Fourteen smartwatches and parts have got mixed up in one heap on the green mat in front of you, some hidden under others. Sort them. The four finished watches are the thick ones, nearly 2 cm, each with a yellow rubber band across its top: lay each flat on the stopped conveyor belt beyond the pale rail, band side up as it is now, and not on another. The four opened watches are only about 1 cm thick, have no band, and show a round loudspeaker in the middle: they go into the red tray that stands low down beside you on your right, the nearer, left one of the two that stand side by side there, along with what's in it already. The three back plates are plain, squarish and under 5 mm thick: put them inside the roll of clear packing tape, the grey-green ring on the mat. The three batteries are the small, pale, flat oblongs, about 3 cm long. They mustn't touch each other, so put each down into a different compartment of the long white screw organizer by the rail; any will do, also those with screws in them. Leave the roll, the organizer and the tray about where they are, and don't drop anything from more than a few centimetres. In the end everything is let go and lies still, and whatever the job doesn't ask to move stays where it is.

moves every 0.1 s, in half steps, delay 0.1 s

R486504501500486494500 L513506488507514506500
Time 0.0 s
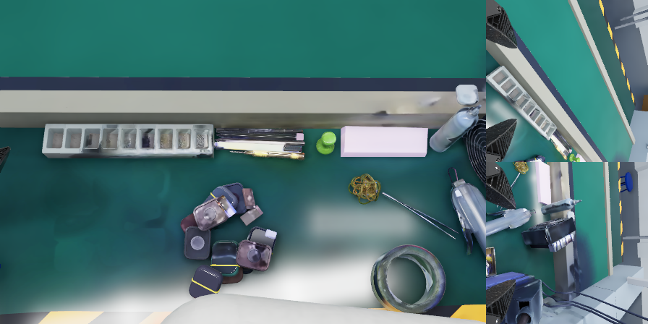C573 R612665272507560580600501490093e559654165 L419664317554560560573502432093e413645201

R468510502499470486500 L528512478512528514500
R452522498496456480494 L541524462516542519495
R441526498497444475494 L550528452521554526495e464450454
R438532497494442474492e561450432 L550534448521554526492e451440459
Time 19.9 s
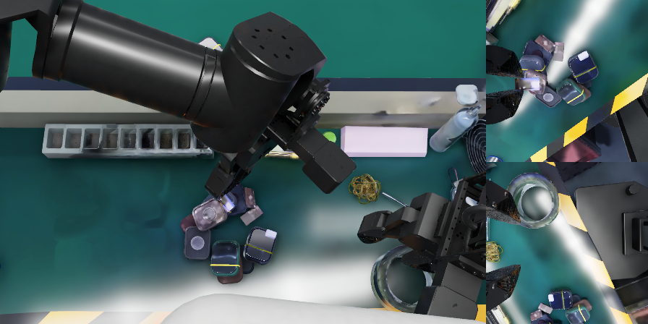C573 R550686275479598500412481543056e617620212 L492695298467589468437454437015e442598307

hold
hold
R481504507498506501500 L484500515509512494500
R464506512494512502500 L467500530516524491500
R426514521487522505500 L443500546523538489500
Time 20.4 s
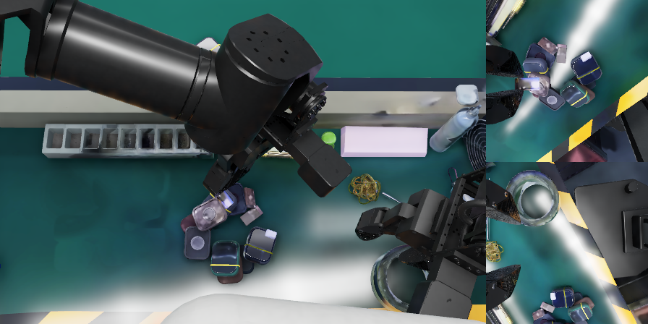C573 R548686277479598500414481547056e615622214 L491695300468591474432459440015e439596307

R403520528483534505500 L432502557530548484500
R385520531481536507500 L423504556530550484500
R382520532480536508500e425538566 L422508553531550486500
R382524534480538508500e421532566 L422514553531550486500
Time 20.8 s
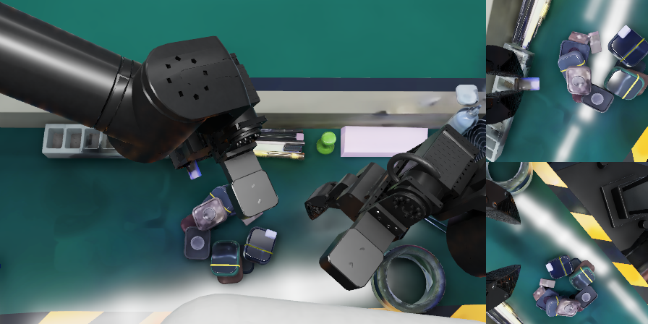C573 R532689282475597494427485566056e605630223 L481696312475597502412478458015e425589305

R383524536481536507500 L420518549529550486500e381494440
R385528535481536506500 L427520544527542487500e387506433
R384530533481538506500 L432524536523536487500
R403530526483532507500 L455526522514524492500
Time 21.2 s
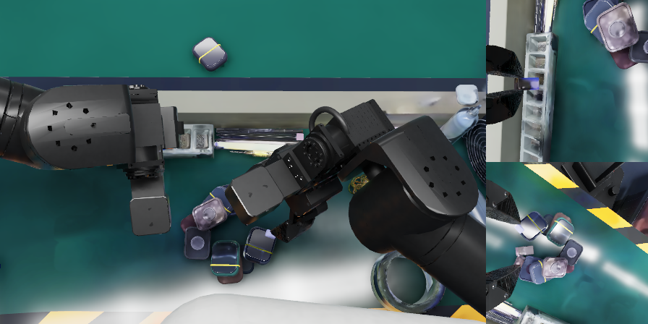C573 R505695291466593488453494588056e586637236 L467699325496594534400497495015e402587294

R422532516487524505500e440502528 L466532511506508498500
R454536508493514503500e469496519 L490526506
R476534499 L489526500
R492522497 L497514499
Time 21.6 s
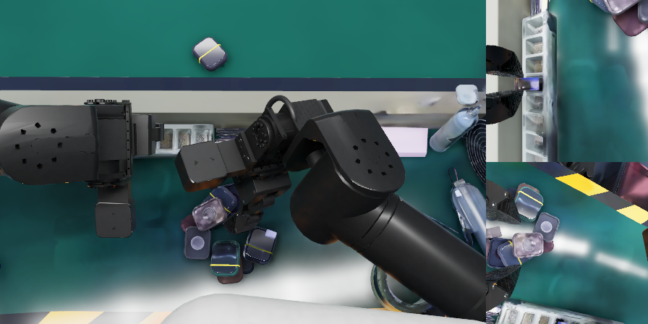C573 R491701294461591486466500594056e574638241 L461705328501592539400500503015e396588290

R494508496 L499504498
hold
hold
R491514499502494499500 L500506500
R483528496502490499500 L500512500
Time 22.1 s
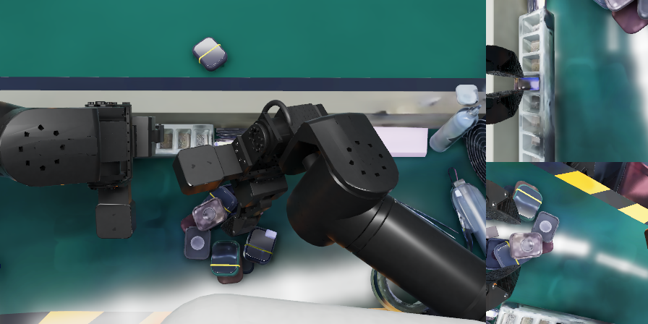C573 R490704294462591486465500594056e573639241 L461706327501592539400500503015e397589290

R487530494 L500512500
R490526496 L500510500
R492518497 L501504502500500500514
R495512498e500494506 L501500502502500499510
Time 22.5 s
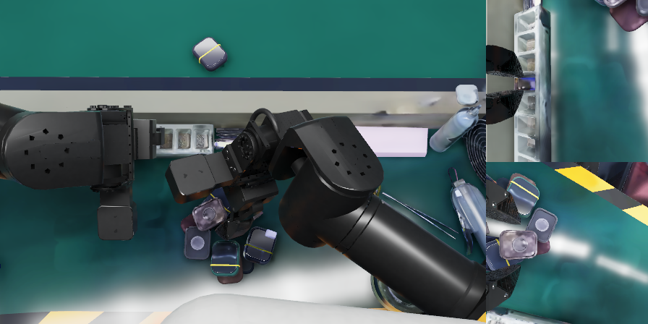C573 R488709293462591485462500593056e570639241 L461708327501592538400500503016e398590291

R498504501500500500485e504490509 L501498502502500499507
R504498500499500498485
R505498502500500500471 L500476496
R502500499500500500478 L500454494
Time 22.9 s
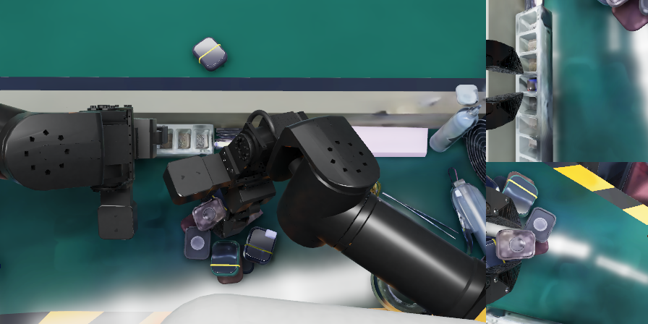C573 R487710293462591485462500592042e570639242 L461707327501592539400500503024e397589290

R500500500500500500485 L499442486489502494508
R501500502500500500485 L494442474477506490508
R501492502500500500485e508488510 L489434461465508484522
R500484500e509486512 L486430448455510479519
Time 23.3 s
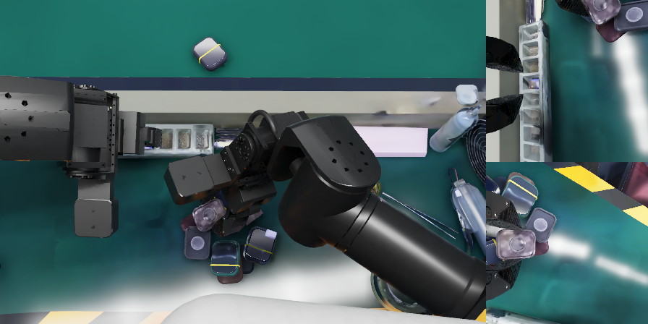C573 R487709292462591484462500592039e571638242 L460697320506597524400504507032e389586282

R501470502 L487442467465506484521
R500462500 L488458486478502487512
R499456503 L493480492489502494507e492508486
R501456502 L497494508
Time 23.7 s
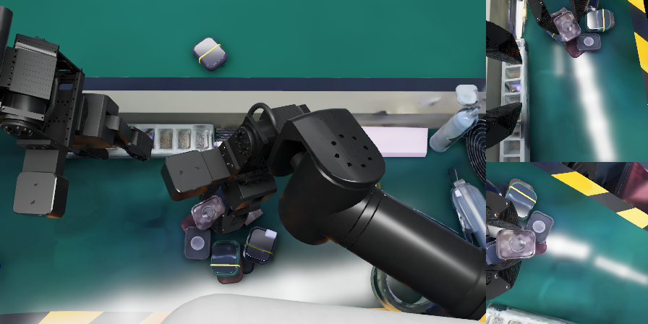C573 R487703292463591484462500592039e572636244 L458687311517599499402517510054e383586274

R500474500 L500498504
R501492502
hold
hold
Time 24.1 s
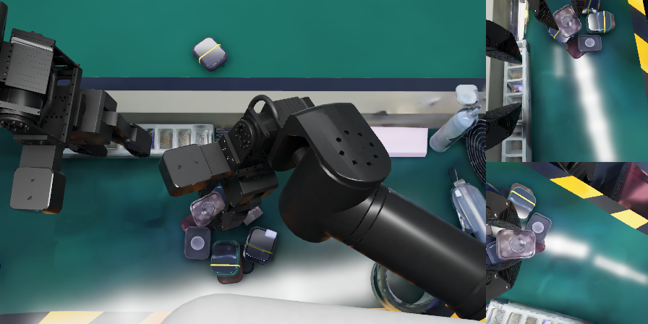C573 R487699293462591485462500592039e575635245 L458687311518598499402517510055e383587274

hold
R528494484503496497490
R556488467506490493490
R586484451509484490490
R603480440508480488490
R611484434510480487490
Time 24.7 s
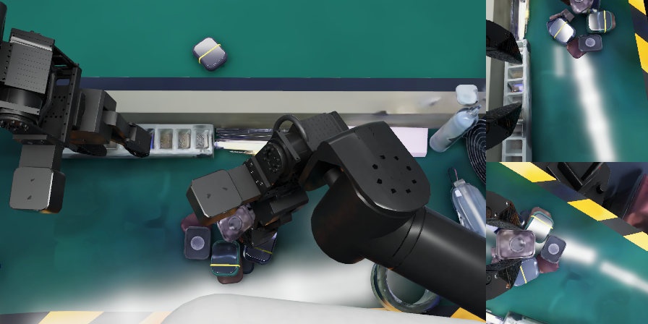C573 R501697285469594485454499589039e586633240 L458687311517598500402517510055e382587274

R610488435510480487490
R611492432510480487490
R611496434510480487490
R613498431510480487490
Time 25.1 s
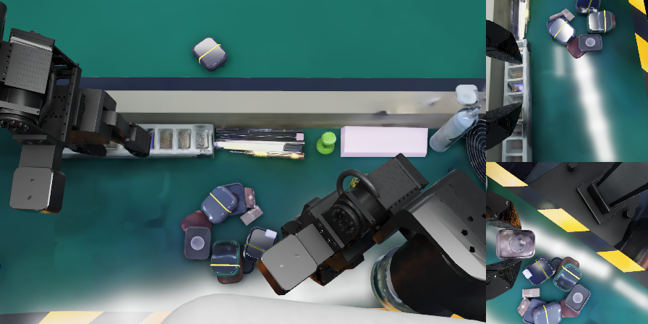C573 R524694271479597488441497581039e605626227 L458687312517598500402517510055e382587274

R611498434510480487490
R611500432510480487490
R611500434508480488490
R611508432508480488490
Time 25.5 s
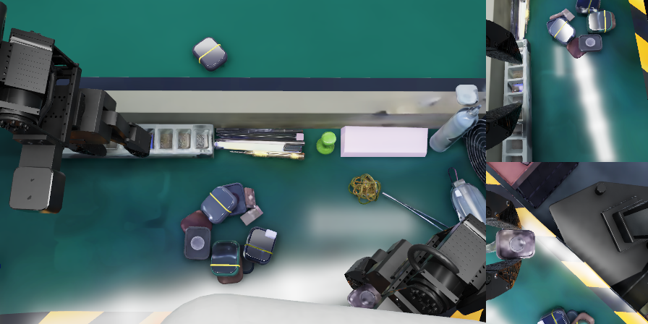C573 R548694258490599493429497571039e620615208 L458687312517598500402517510055e382587274

R611516434510480487490
R607532429507486486490
R603544429507494486490
R593560426504508488490
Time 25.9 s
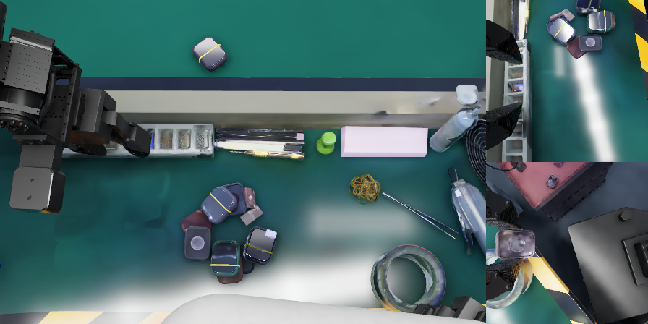C573 R571699245499600501421499561039e626602188 L458687312517598500402517510055e382587274

R585572427501520491490
R578586430499522492490
R574594432498522490490
R567600435499522492490
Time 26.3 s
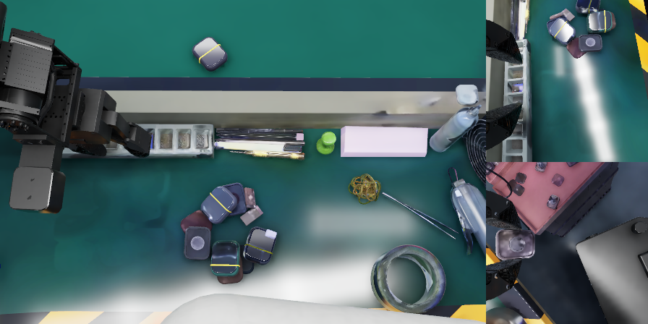C573 R588714233507600503429503571039e626597177 L458687312517598500402517510055e382587274

R566600433501522491490
R564600434501522491490
R561600431499520492490
R562598430499520492490 L529510482502502506500
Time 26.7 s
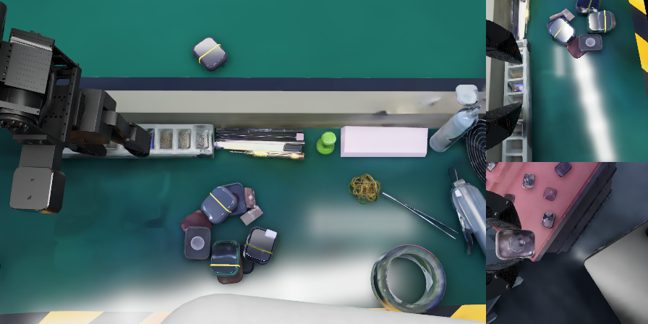C573 R603735221514599504442505582039e625602176 L458687312517598500402517510055e383586275

R561596426499522492490 L559518465502506510500
R561592420501522491490e480552493 L594524434499516513500
R558590414501520491490e477554490 L610530426500518517500
R553596416499522492490 L617534417499522520500
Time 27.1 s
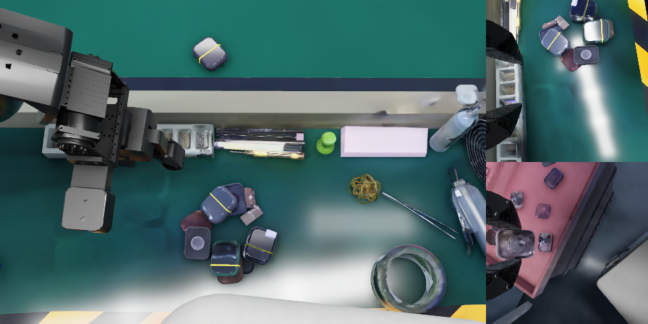C573 R616754208520598503456506590039e621612177 L471690306510600502401509513055e394584286

R545602428501522491490 L617534417499522520500e650532595
R531608453500512494490 L621532419501520519500e657554575
R518610465 L626532417500518515500
R509586486 L610536430501516513500
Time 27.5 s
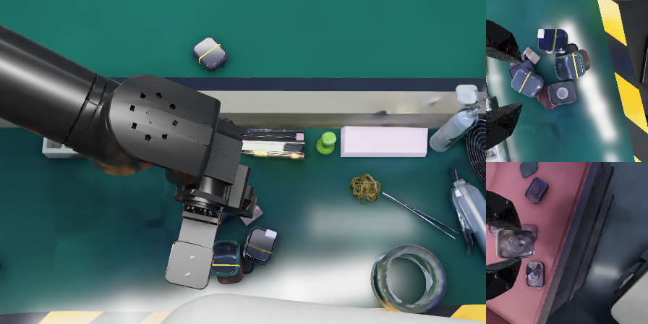C573 R624775196525597501468507594039e614627179 L494697292495600503403494524055e423588304

R505562491 L591542442501514513500
R501540497 L549548465499508509500
R499528498 L517550484e527544493
R499514498 L497530497e500528496
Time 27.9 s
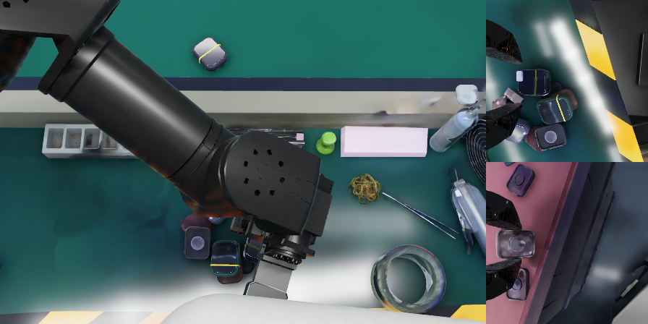C573 R625787194525597500468508594039e605638183 L509706283488599505406487531055e447596308

R499506498 L497510493
hold
R496502500
R494500500
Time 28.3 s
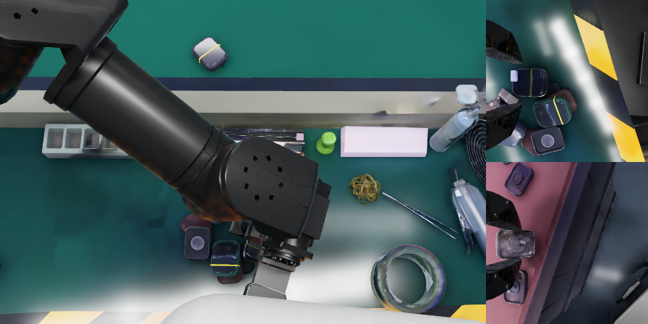C573 R626788194526597500468508594039e604639184 L509708282488599504406487531055e447599307

R496500500
hold
hold
hold
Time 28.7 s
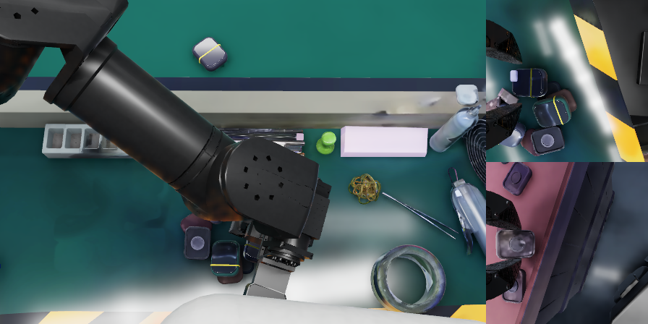C573 R625788194525597500468508594039e604639184 L509708282488599504406487531055e447600307

R500500500500500500516 L499514498
R500500500500500500516 L497528499499498498500
R500498500500500500513 L493532499
R500498500500500500506 L492528501
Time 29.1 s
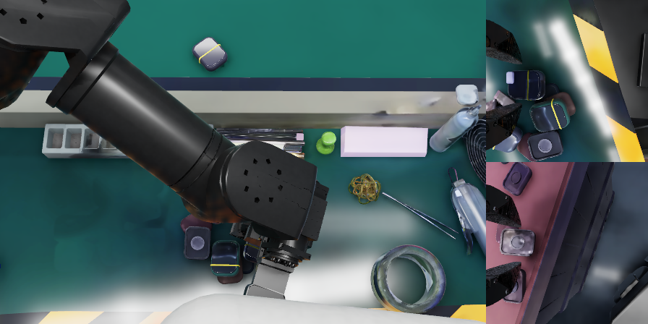C573 R625788194525597500468508594049e604639184 L509711282489599504406488531055e448601307

R500476500 L496518501
R498454501 L498514501
R496416510 L500504500500500500490
R484388519 L498498501501500502490
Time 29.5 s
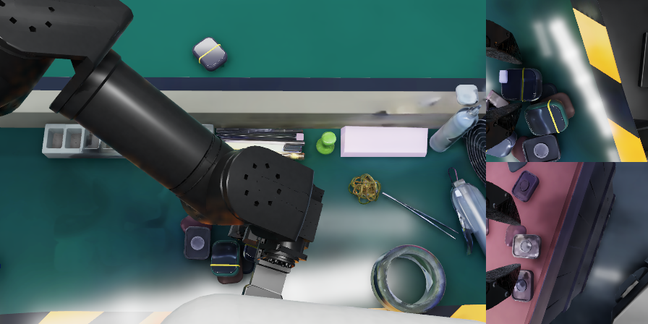C573 R625781194526597500468509594054e609632181 L508715282489599504405488530054e448603306

R465384542502490506500 L498498501501500502477
R448390559500482511500 L500498500500500500482
R438400576498478512500 L500498500500500500488
R438406583499478509500 L500498500500500500488
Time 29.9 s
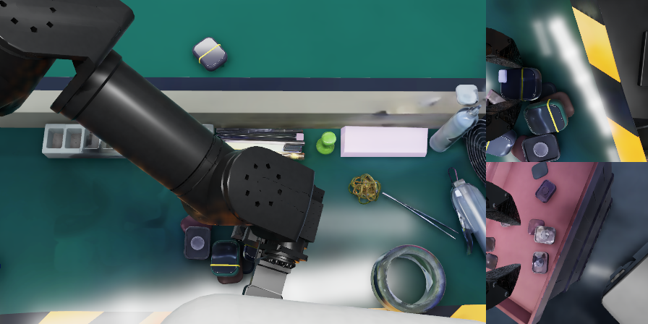C573 R618758202522598500459509591054e620614176 L508715282488599504406487530043e448603306

R433406585502478510500 L500490500500500500488
R432404579500478511500 L500482500
R435400573500478511500 L501466502
R432398572502476510500 L499454503
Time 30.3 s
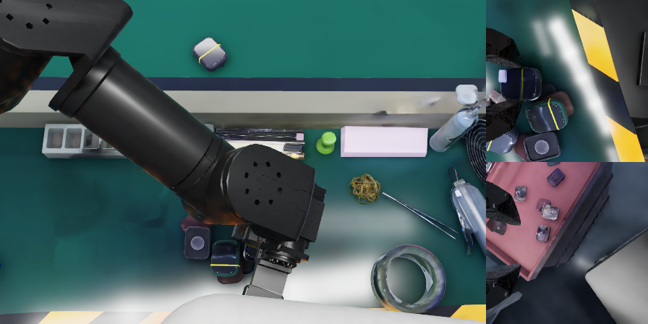C573 R606741214516599500446508584054e624605175 L508713282488599503406487530043e448602307

R432398568501476508500 L501450504e477486503
R429398565499478509500 L501452502e477488503
R430398567499478509500 L502474499
R431398571502478510500 L502492499
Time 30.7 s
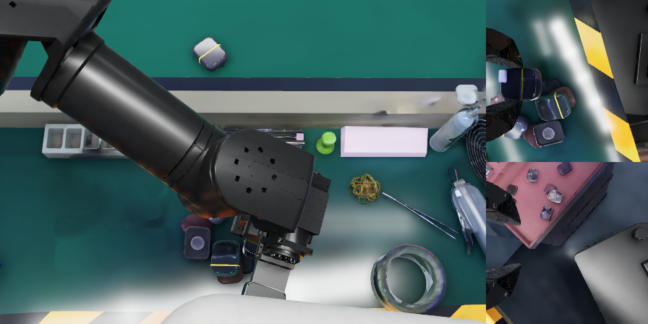C573 R590718228508600500431506572054e625598176 L508703282488599504406487530043e444599307

R427404576502476510500
R426412584502476510500
R421422594503478514500e497548557
R422430600504480516500e493556568
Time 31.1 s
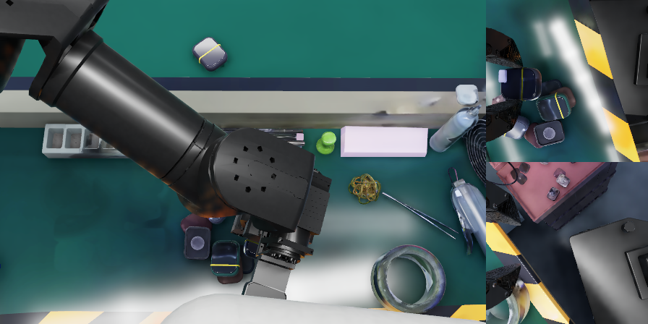C573 R575700242500600499420501560054e626601184 L508703282488599504406488530043e444598307

R421446605504484520500
R425454608506484519500
R434464604505486517500
R436472594504486516500
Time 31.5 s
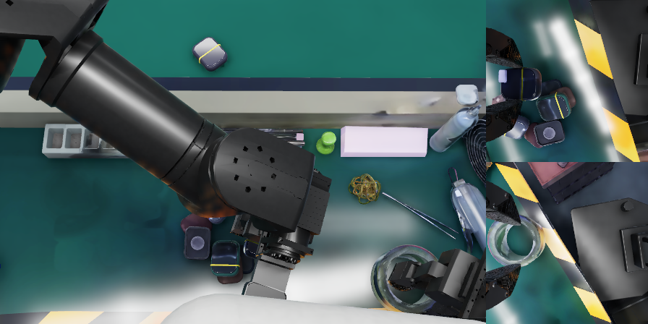C573 R559689262487599500414488549054e623611200 L508703282488599504406487530043e444598307

R455482572502490510500
R468488549500494506500
R486494525
R495496509
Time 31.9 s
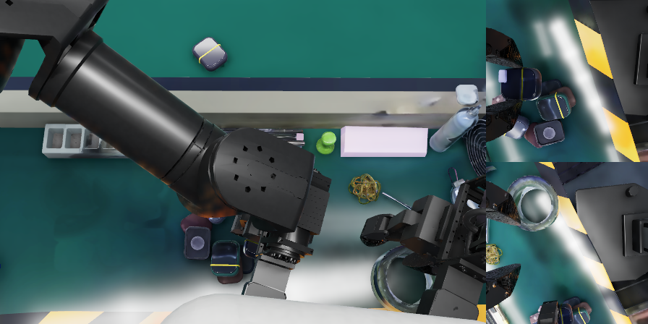C573 R550686275480598500412482544054e619616212 L508703282488599504406487530043e444598307

R500500500
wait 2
L484492530501496497490
L469486558503490497490
L452478595503484497490
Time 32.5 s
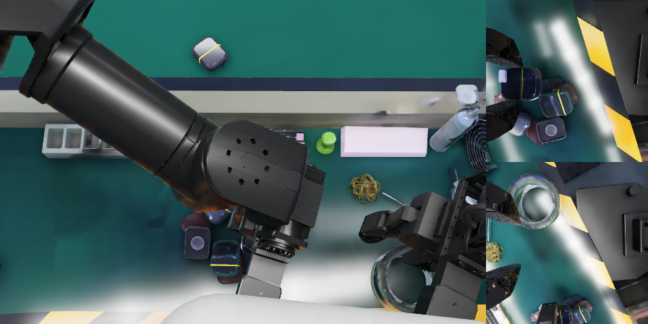C573 R550686276480598500412482543054e618616213 L506702285489599504405488528043e440597307

L443474611502482495490
R477504501499512503500 L438472626504478494490e408480481
R454508503496522506500 L439474621504478494490e418490477
R410516501492538512500 L439478623504478494490
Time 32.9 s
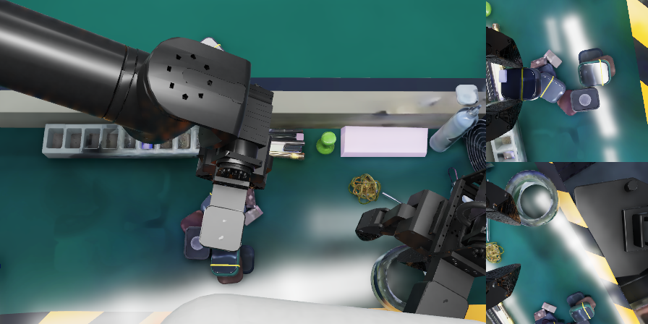C573 R548686276479598500415481549054e617618214 L495697307492600503402491517043e424591305

R382524506488556513500 L439480623504478494490
R361526497485558517506 L438484626505478496490
R359528496485558517506 L438488624505478496490
R361530497485560517506 L438492624504478494490e484512491
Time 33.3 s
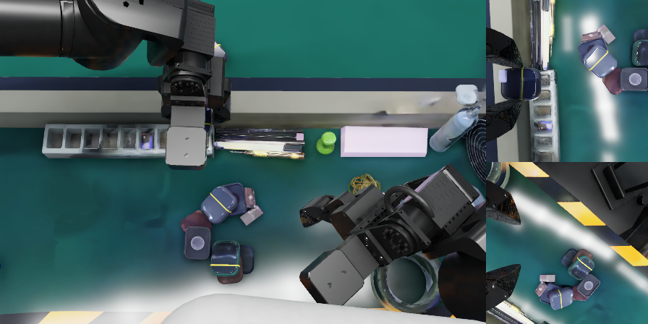C573 R525691279470595504445480581056e606631218 L482694331495600504400495502043e415589302

R360532495486560519500 L436496625504480494490e494520496
R366536498485556517500 L438502620502480495490
R372538497485556517500 L440506614503480497490
R403540500489540511500 L465524574503486497490
